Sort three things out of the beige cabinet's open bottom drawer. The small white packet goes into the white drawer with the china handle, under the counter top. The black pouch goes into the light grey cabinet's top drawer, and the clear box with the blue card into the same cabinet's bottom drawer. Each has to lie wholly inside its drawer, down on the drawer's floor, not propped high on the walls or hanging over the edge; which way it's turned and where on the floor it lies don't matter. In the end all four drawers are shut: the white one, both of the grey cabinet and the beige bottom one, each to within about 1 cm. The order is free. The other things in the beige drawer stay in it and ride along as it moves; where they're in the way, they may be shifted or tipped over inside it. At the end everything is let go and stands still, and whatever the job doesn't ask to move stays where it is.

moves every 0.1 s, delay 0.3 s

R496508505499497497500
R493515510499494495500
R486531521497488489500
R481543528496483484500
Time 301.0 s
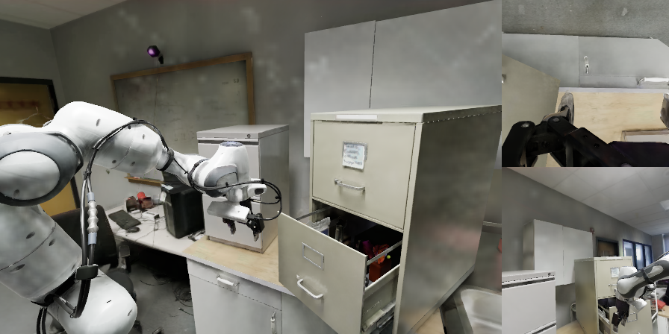C513 R491609444506598519412496548087e406513350

R475555535495479481500
R472561539495478479500
R472560539495479480500
R474557538496480481500
R480549533497482484500
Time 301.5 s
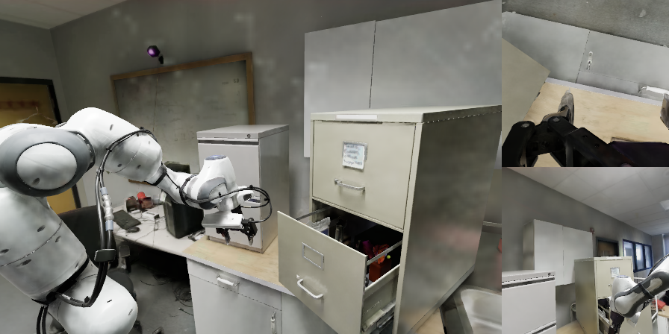C513 R485622453519597517406512532087e407513355

R485542529498484487500
R488536527499486489500
R490532527500487490500
R490531530501487490494
R489532532501487491494
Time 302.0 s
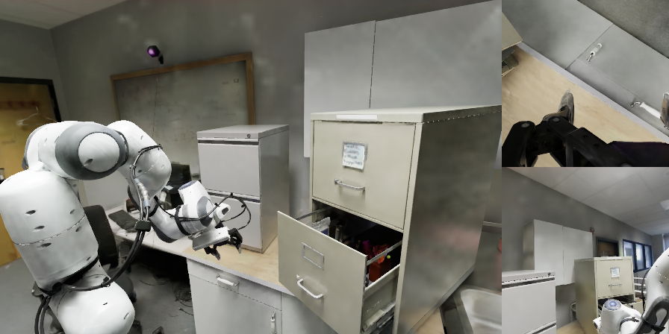C513 R474642465536592518407535505087e413513371

R487536536501485491491
R486539539501484491500
R483545544501481489489
R481550549501479488494
R477556554502475487484
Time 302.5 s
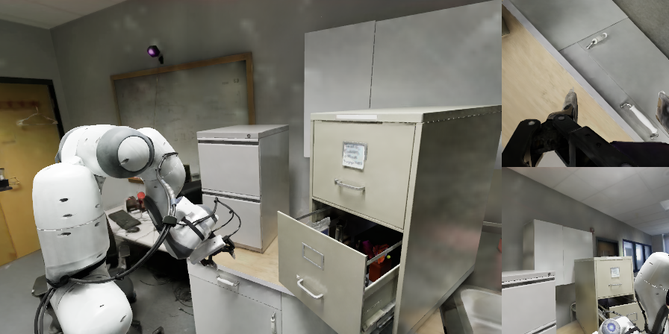C513 R468654472543587525413547487079e422517383

R474560558503473487490
R472564560503471488479
R471565561503470489488
R472566562503470490479
R473567562503470491489
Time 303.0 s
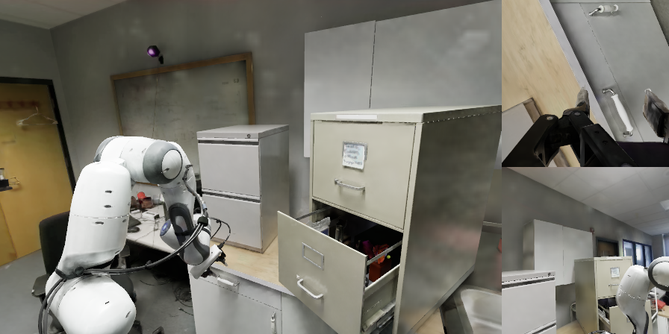C513 R460672486547579539430560461059e431527401

R483566561503476493485
R491566561503480494494
R502558556503487496495
R510552551502492497500
R513540541501495498500
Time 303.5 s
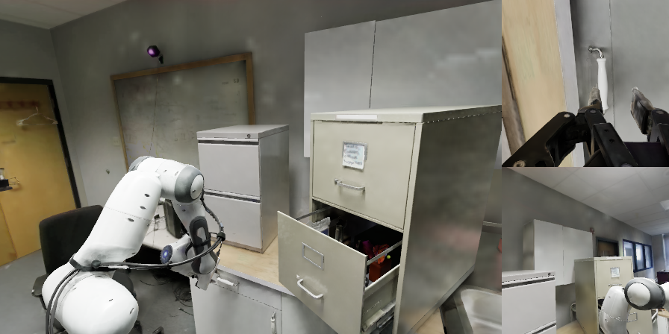C513 R450695504539573556457568441035e438546420

R513530533501497498500
R508518523500497499500
R504510516500497499500
R501504511500497499500
R500501508499497499500
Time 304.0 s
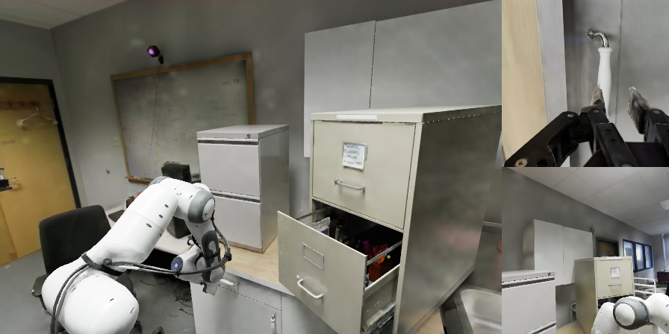C513 R453711517537571560462571440032e443564429

R499500506499496499500
R499499505499497499500
R500500504
R500501503
hold
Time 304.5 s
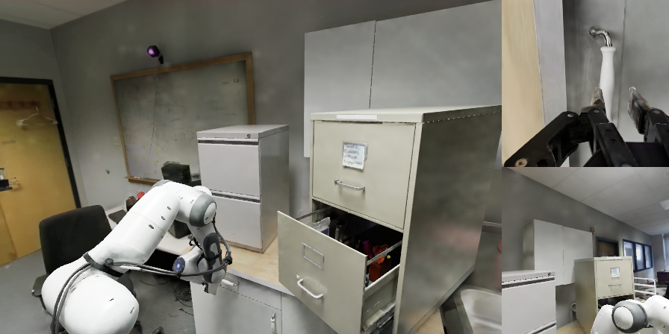C513 R454713520536571560463571440032e444567430

hold
hold
hold
hold
hold
